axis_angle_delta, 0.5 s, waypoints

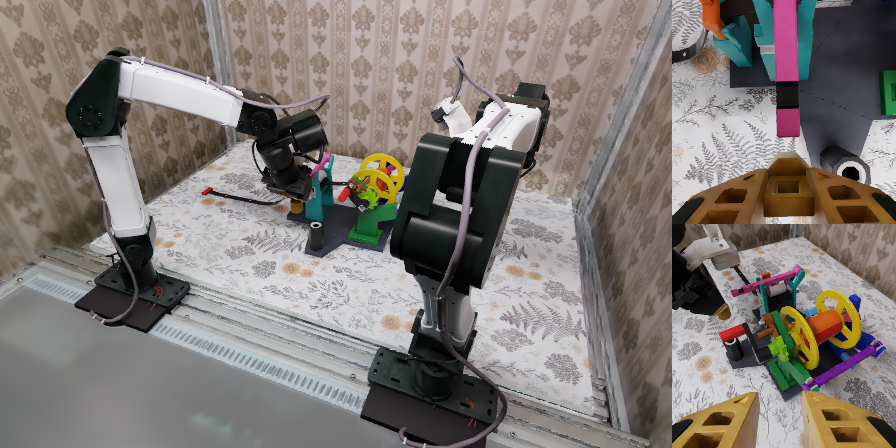R 266 -204 271, 42 79 -45, 88 -47 0, 23. L 267 71 137, 50 4 -87, 2 -100 -3, 21. Camera -405 -304 598, 76 31 -58, 38 -92 0

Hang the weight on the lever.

right position: 0.0 0.0 0.0; rotation: 0.22 0.97 0.02 0.1; gripper: 2.3
left position: 0.6 -0.2 0.5; rotation: -0.17 -0.99 -0.04 1.1; gripper: 0.0
